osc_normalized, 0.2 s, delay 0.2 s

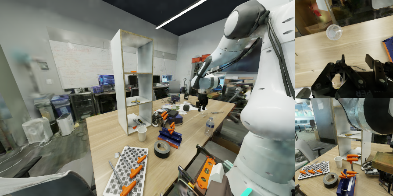R 353 -388 272, -4 -6 -100, 17 98 -6, 61. Camera 49 459 597, 78 -56 -27, -58 -81 0

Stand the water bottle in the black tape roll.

[-0.103, -0.085, -0.026, 0.019, 0.020, -0.023, -0.36]
